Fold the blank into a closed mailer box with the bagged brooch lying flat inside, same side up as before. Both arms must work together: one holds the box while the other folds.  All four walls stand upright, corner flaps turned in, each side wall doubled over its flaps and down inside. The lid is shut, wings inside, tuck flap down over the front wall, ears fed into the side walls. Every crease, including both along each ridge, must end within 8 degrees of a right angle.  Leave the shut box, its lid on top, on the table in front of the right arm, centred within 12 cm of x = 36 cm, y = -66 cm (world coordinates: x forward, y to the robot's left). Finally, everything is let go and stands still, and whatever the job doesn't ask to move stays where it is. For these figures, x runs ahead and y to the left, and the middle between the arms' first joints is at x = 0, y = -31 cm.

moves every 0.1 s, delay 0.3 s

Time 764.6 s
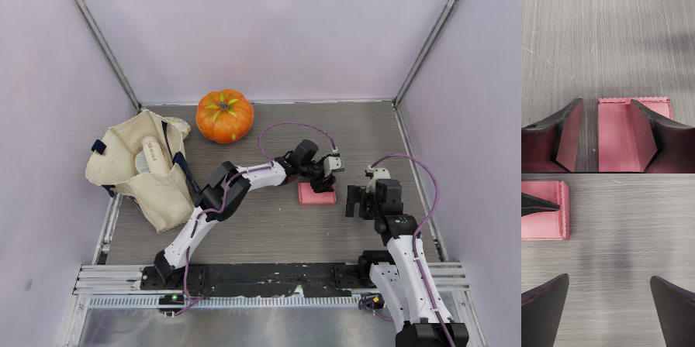C560 R582712346500572569600500500087 L567725374589545499498500400052

L503525501498497505500
L500526501498497506500
L498526500498497506500
L498526500498498506500
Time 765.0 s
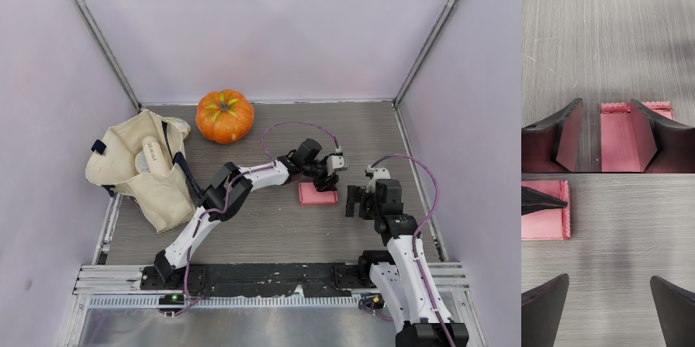C560 R582712346500572569600500500087 L569725374590544499498501400052

L498525500498498505500
L498525500498498505500
L497525500498498505500
L495524500498498505500
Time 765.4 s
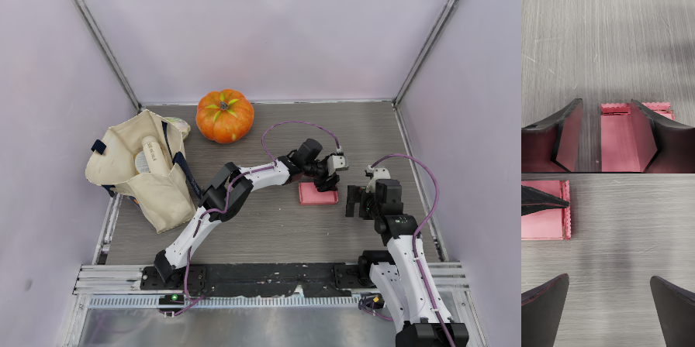C560 R582712346500572569600500500087 L569725374589545499499500400052

L494523499498498505500
L492522499498498506500
L491522499497498506500
L490521499497499506500
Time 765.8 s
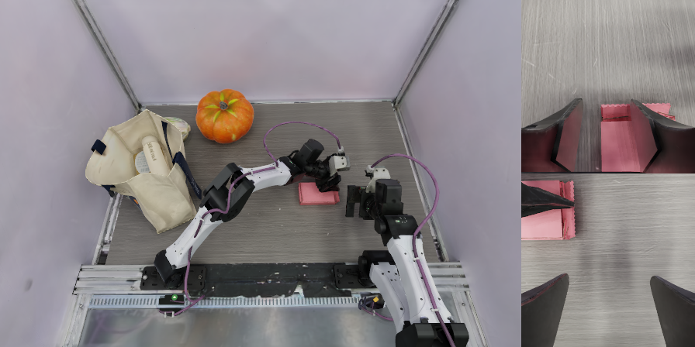C560 R582712346500572569600500500087 L571726374590544499499501400052

L490521498497499506500
L491521498497499506500
L491521497497499506500
L492516498497499506500
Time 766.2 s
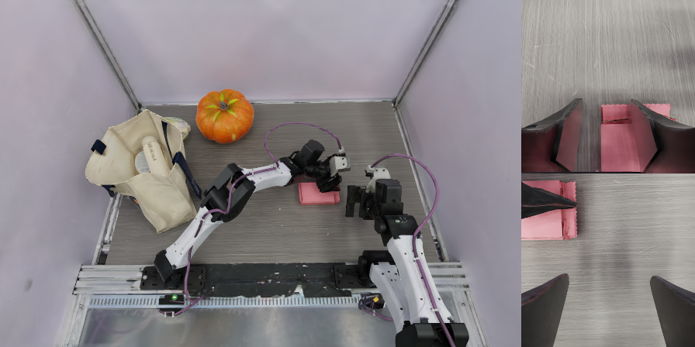C560 R582712346500572569600500500087 L571726374590543500499501400052

L493511498497499506500
L494507498497499506500
L495502499497499506500
L495497499497499505500
L495492499498500504500
L496487499498500503500
L498482499
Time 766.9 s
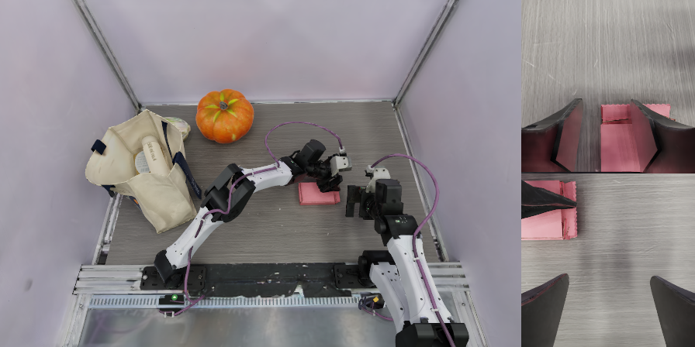C560 R582712346500572569600500500087 L571726374589546500500500400052

L499478499
L500473500
L502473501
L503473501502501496500
